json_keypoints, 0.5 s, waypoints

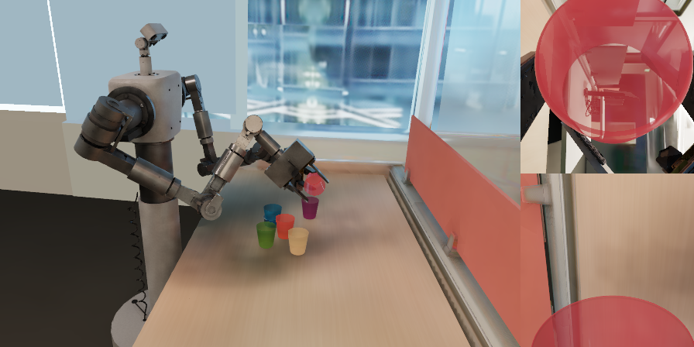R 630 -141 258, 73 -11 -67, -68 0 -74, 94. L 621 -38 253, 57 -82 -1, 1 0 100, 62. Camera 568 -1498 808, -9 93 -34, 100 10 0
{"right": {"points": [542.4, -127.9, 338.2, 668.8, -140.9, 299.6, 591.9, -140.8, 215.6]}, "left": {"points": [553.3, 61.2, 254.4, 621.4, -38.0, 294.5, 620.9, -37.6, 212.4]}}

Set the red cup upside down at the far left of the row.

{"right": {"points": [542.5, -168.9, 367.1, 668.9, -182.0, 328.5, 592.0, -181.9, 244.5]}, "left": {"points": [555.9, 87.9, 336.7, 623.3, -13.7, 312.8, 623.3, 19.6, 257.9]}}
